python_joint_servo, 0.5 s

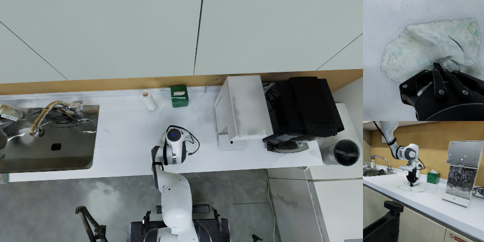R joints -4 30 5 -109 -2 140 1, 635 3 23, 2 0 -100, 1 100 0, 0. Camera 452 -28 1140, 30 -1 -95, -3 -100 0
arm.servo_j([-0.070, 0.515, 0.079, -1.900, -0.037, 2.441, 0.020])
arm.gripper.move(0.000)

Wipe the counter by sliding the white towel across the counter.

arm.servo_j([-0.202, 0.477, 0.061, -1.980, -0.021, 2.461, -0.160])
